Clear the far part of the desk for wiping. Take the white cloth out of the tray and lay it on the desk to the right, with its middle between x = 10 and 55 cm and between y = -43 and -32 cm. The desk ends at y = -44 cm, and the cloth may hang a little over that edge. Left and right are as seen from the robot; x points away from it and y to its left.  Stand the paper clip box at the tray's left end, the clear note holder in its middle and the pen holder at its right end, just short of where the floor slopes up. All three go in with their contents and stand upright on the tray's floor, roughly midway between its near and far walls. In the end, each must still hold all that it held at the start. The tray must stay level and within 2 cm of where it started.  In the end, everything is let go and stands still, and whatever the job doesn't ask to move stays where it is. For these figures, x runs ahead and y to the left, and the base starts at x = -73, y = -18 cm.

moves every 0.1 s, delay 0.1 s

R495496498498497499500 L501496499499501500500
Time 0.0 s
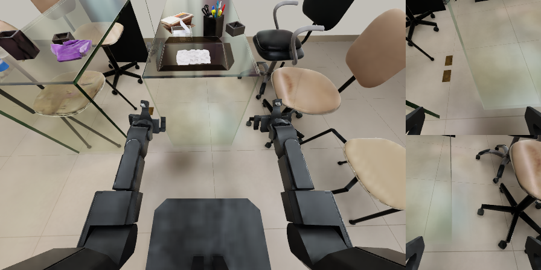C560 R574629349509551586599484499099e580608231 L439630348490552585599516502099e433608230

R489492498496494497500 L498493496497501501500
R482481497495489494500 L499484494495503501500
R477475496493485492500 L499477493495504501500
R475470496494484492492 L496469494495505503500
R474468498494485492492 L497467493494506503500
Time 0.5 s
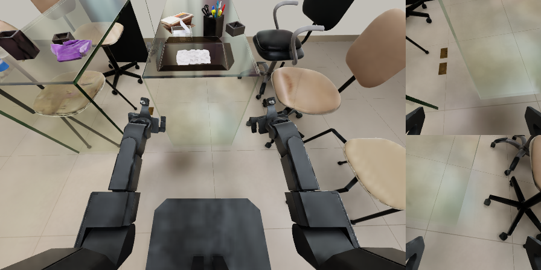C560 R567627345500563578596479517098e584607233 L441627345494561579599515495099e431608231

R473467498494485492492 L498463495495506503500
R473468498495484493500 L498463495495506503500
R475470497494484493495 L499465494494506502500
R476471497493485492500 L499466494494506502500
R475470497494485492495 L498466494495506503500
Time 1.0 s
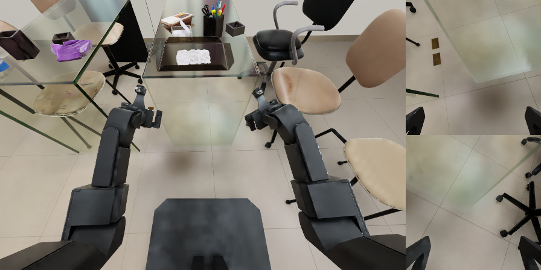C560 R555617341489574566586474543087e589604240 L443615341501572569597515483099e425605234

R473471497494484493500 L497466494495506503500
R475473496494484492494 L497467493494505503500
R476474497494485492500 L498467494494505503500
R475474496493485492494e525467544 L500467494494506502500e470479521
R474474496493485493500e549438558 L499468493494506503500e430449526
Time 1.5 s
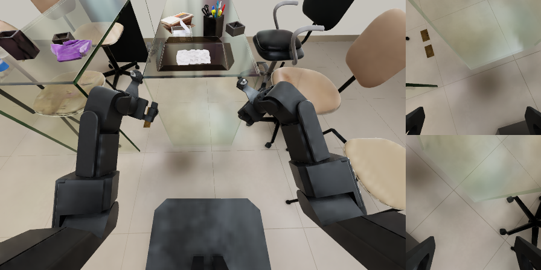C560 R540604337481587546567477571077e591596258 L445600336509582556595510469099e417599244

R483476496494483488495 L493469492494506506500
R486478495494483487500 L490471490493508510500
R477479494492484490495e513425555 L500471491493507504500e450427529
R476481494492484489500e501426552 L503472490493508505500
R484480498494486488494 L495471491494506506500
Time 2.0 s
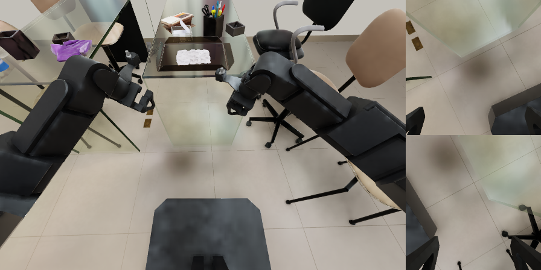C560 R526592332480595525540484590069e604564285 L447586332514590541590506457099e389569257

R484483498492487490500 L499472492493506504500e479438519
R480484498491486491494e478440534 L499474491493506504500e483442515
R474482498492485491500e469440533 L495474493495505504500
R475479500494486491495 L497480493495504502500
R475482499493487491500 L498484493495503502500e494463506
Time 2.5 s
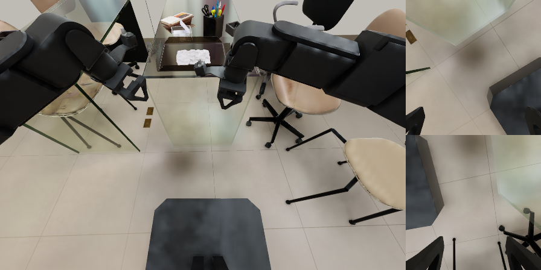C560 R516582328490599506513495599060e597534302 L448573328515595528585502447099e380543266

R479486500493489493500e465455518 L497486495496502503500e495466504
R484489503496491493500e468459513 L494487497498502503500
R491490506499496495500 L496493496498501501500
R494497504499498496500 L496496497498500501500e497483499
R496500501e489486503 L495498498e497484499
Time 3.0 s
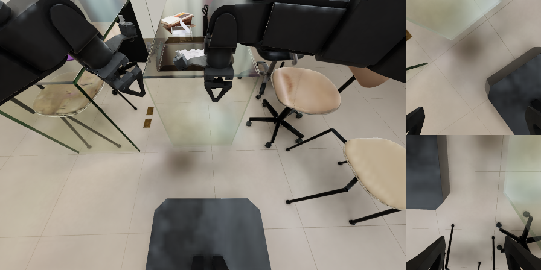C560 R508575327498600495497505600058e584517309 L449568326515597521582499443099e379532268

R497501502e492487502 L492497501501499503500
R500499505 L494500500
R497498504 L496500500
R497499503 L496501500
R497500501 L496501500
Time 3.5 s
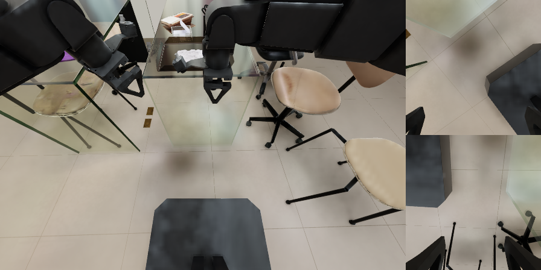C560 R508576327500600493496507600058e583515309 L449567325514597520582500442099e379529269

R498499501 L496500500
R499499502 L497500500
hold
hold
hold
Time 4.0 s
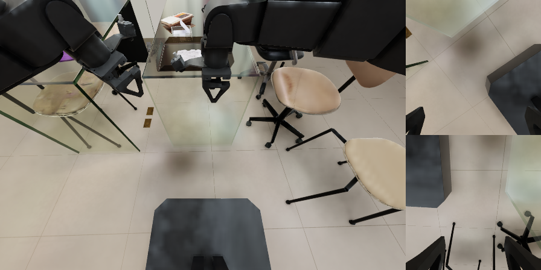C560 R507575327500600494496506600058e582515310 L448567326514597520582500443099e378528269

B505501500
B510502500
B514503500
B518504500
B519505500
B520505500
B520505500
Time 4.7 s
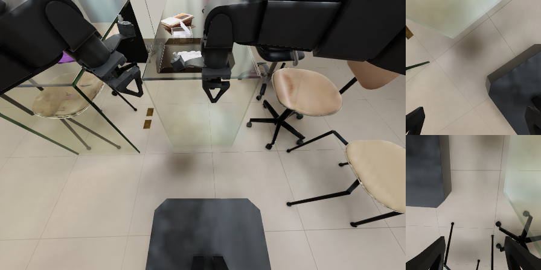C560 R507573331500600494497506600058e581512313 L447565330514597520581500442099e377526274

B520505500
B520505500
B520505500
B520505500
B520505500
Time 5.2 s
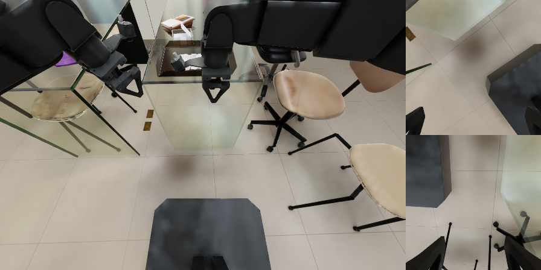C560 R508575330500600494497506600058e582514312 L449566329514597520582500442099e379528272

B520505500
B520505500
B520504500
B519504500
B519504500
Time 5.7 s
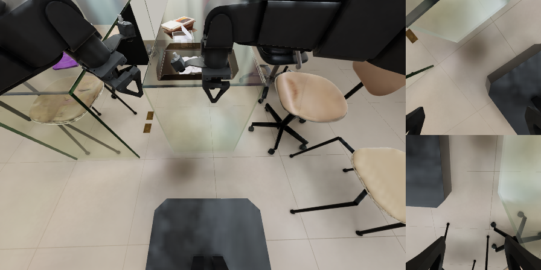C560 R507577327500600494496506600058e581516310 L447569326514597520582500443099e378530269

B519505501
B520505500
B520505500
B520505500
B520505500
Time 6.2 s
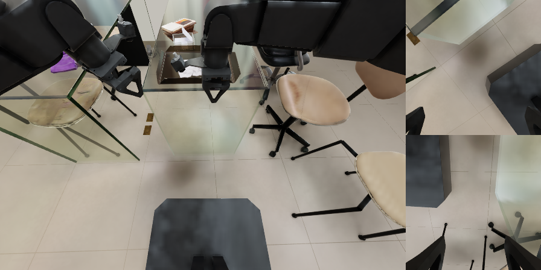C560 R511578326500600494497506600058e585517308 L451569326514597520581500442099e381530269

B520505500
B520505500
B520505500
B520505500
B519505500
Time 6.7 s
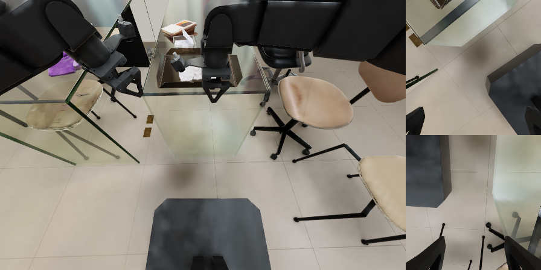C560 R508575328500600494496506600058e582515311 L449567327514597520582500442099e379528270

B519504500
B519504500
B520504500
B520505500
B520505500
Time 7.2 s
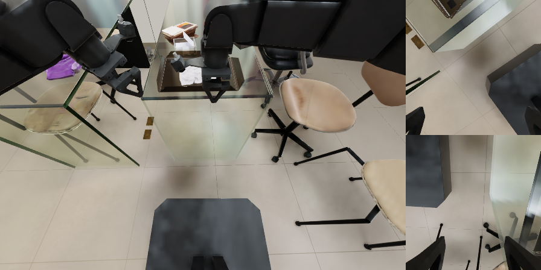C560 R508575328500600494497506600058e582514310 L448567327514597520582500442099e378528270

B520505500
B520505500
B520505500
B520505500
B520505500
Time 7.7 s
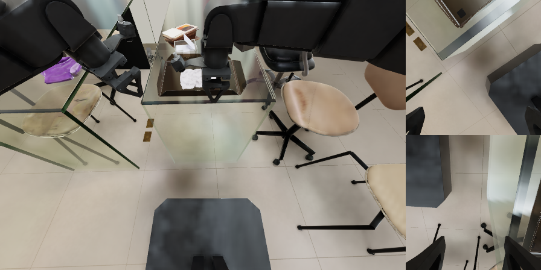C560 R504574331500600494496506600058e578513313 L444566330514597520582500443099e375527273

B520505500
B519505500
B519505500
B519504500
B520504500
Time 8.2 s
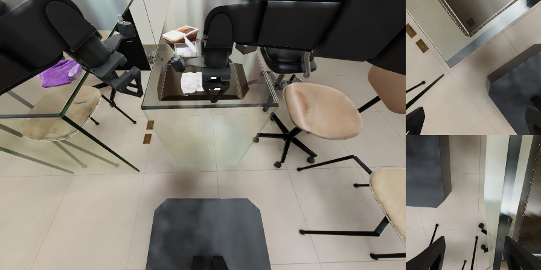C560 R509575330500600494497506600058e583514312 L449566329514597520582500442099e379528272

B520504500
B520505500
B520505500
B520505500
B520505500
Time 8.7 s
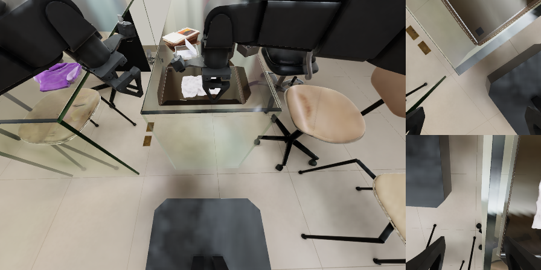C559 R509574329500600494498506600058e582513310 L449566328514597520581500442099e379527272

B520505500
B520505500
B520505500
B520505500
B519505500
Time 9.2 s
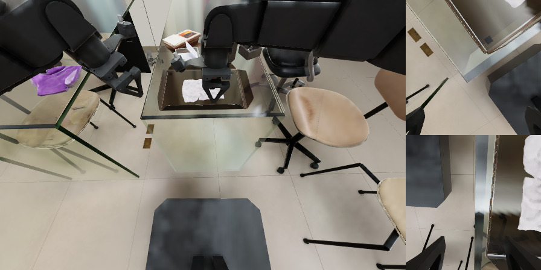C561 R506574328500600494496506600058e580513311 L446565327514597520582500443099e377527270

B519505500
B519505500
B520504500
B520504500
B520504500
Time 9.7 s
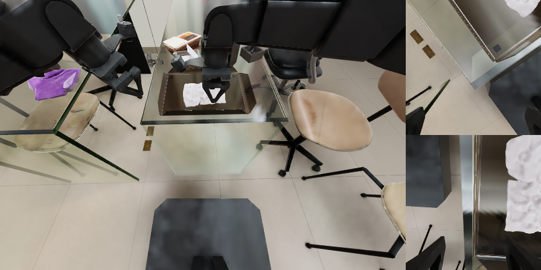C559 R506572331500600494497506600058e580511313 L447563330514597520582500442099e377525273

B520505500
B520505500
B520505500
B520505500
B520505500
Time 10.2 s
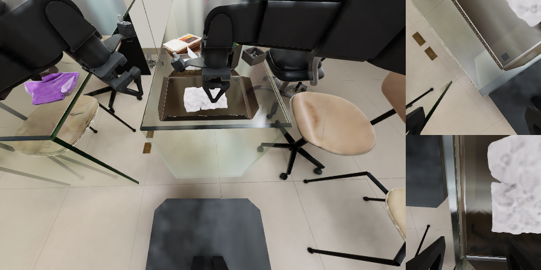C560 R507573325500600494497506600058e582513307 L448565324514597520582500442099e378526267

B519505500
B519505500
B519505500
B520505500
B520505500
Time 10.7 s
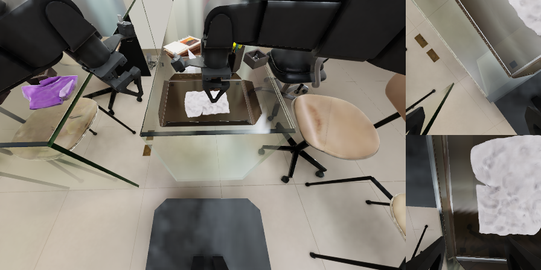C559 R508574328500600494496506600058e582513311 L449566327514597520582500443099e379527270

B520505500
B520504500
B520504500
B520504500
B520505500
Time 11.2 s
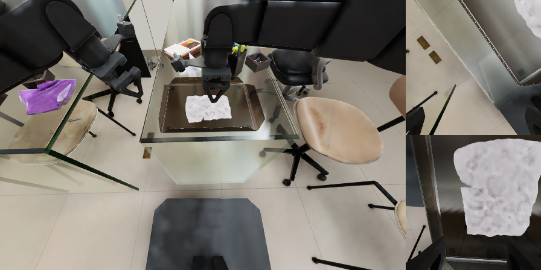C560 R506573329500600494495506600058e580513312 L446565327513597520583500444099e377526269

B520505500
B520505500
B520505500
B519505500
B519505500
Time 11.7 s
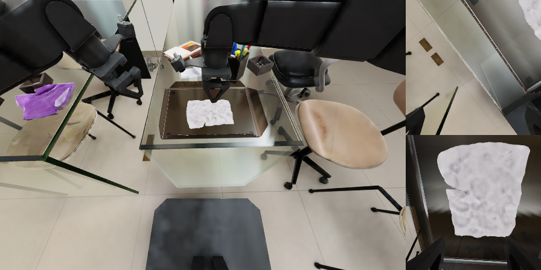C559 R508575330500600494496506600058e582514312 L448566328514597520582500443099e379528271

B519505500
B520505500
B520505500
B520504500
B520504500
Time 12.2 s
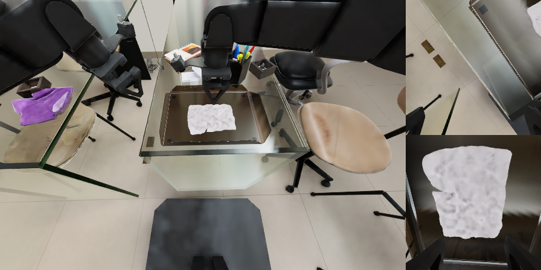C560 R507574324500600494497506600058e581513305 L447566323514597520582500442099e377527266

B520504500
B520505500
B515504500
B510503500
B505502500
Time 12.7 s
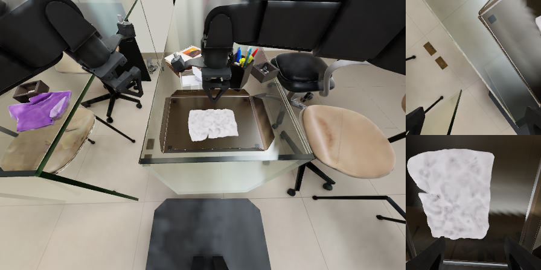C560 R508576328500600494497506600058e582515310 L449568327514597520582500442099e379529270

hold
hold
hold
R500511500500499501500
R500522501500498501500
R501532502500497500500e492503503
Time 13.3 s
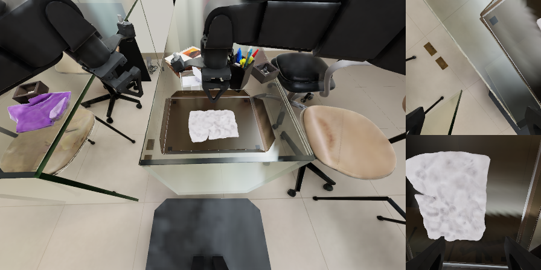C560 R505579328499600495495505600058e579517310 L446570327514597520581500442099e376531270

R501538500e488501503
R504527501500498497500
R501517502
R500516502e491496502
R500518499e489494502
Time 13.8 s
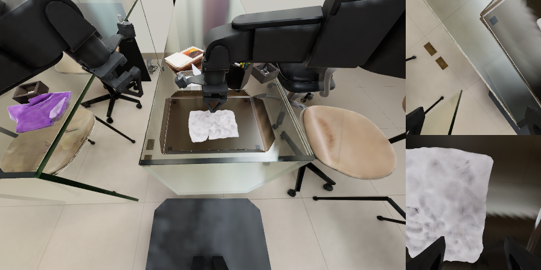C560 R505592329498600495492505600058e576519311 L446570327514597520581500442099e376531270

R504514499499500497500
R500506502
R499507502
R500510500e494498501
R500508499e494495501
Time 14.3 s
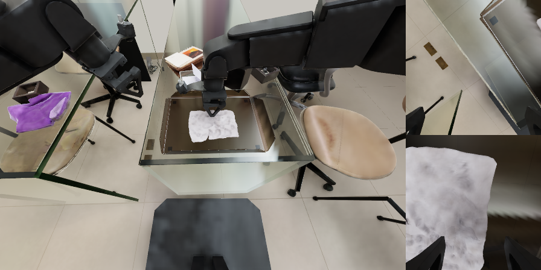C560 R505597329499600494492506600058e574518311 L446570327514597520581500442099e376531270

R502508500
R499505502
R500507501
R501507499
R500504499
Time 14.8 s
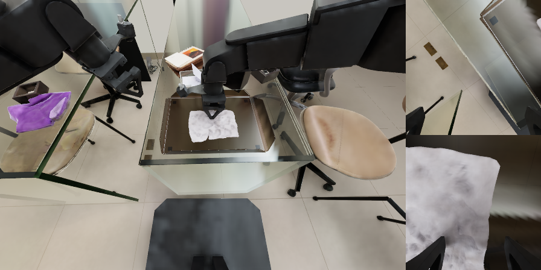C560 R505599329499600494492506600058e572517312 L446570327514597520581500442099e376531270

R500503499500500500460
R500504499500500500460
R500504499500500500460
R500503498500500499475
R501503498499500499492
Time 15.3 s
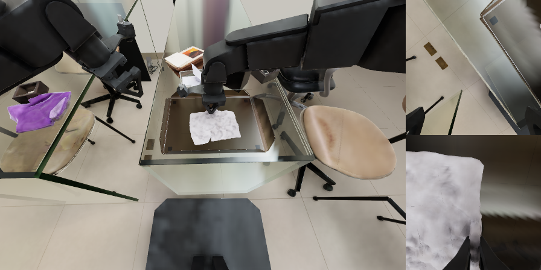C560 R505600329499600495492505600009e572517312 L446570327514597520581500442099e376531270

R500503498499500500492
R500503499500500500492
R500502498
R500502498
R500501498
R500501498
R500501498
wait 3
R501492500
R501482500
R501471499500504500492
R499463498501506501492
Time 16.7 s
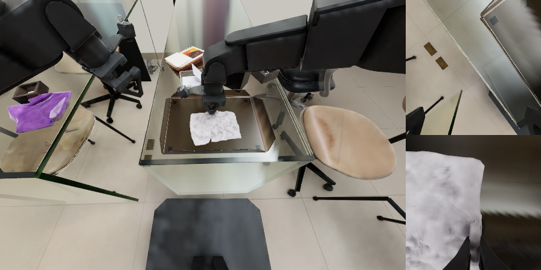C560 R506599328501600493494507600009e572516311 L446570327514597520581500442099e376531270

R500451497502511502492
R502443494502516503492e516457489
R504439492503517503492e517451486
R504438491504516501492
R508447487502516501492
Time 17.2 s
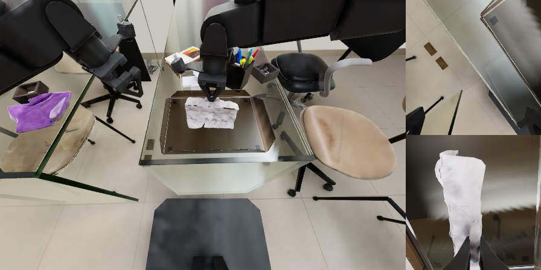C560 R505578325499600494520506598009e576501308 L446570327514597520581500442099e376531270

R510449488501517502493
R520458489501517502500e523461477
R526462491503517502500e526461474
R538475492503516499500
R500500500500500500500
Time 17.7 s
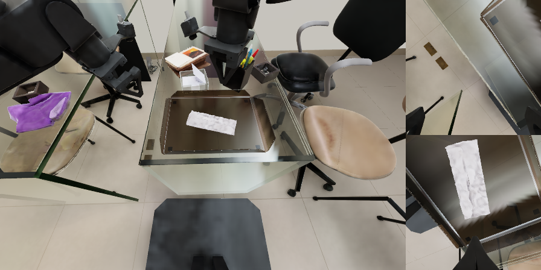C560 R511561320497600495548506588000e582486301 L446570327514597520581500442099e376531270

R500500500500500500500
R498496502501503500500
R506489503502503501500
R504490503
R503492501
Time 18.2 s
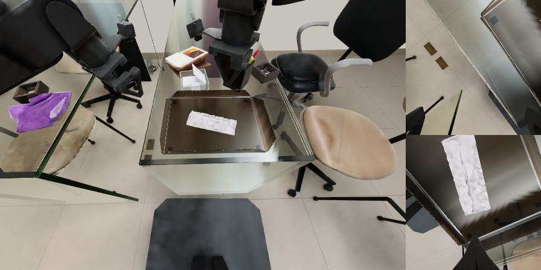C560 R513561319499600494552506586000e584486300 L446570327514597520581500442099e376531270

R503492501
R499504501502497501519
R494517500503492501519
R490530497502489499540
R488539493501488498528
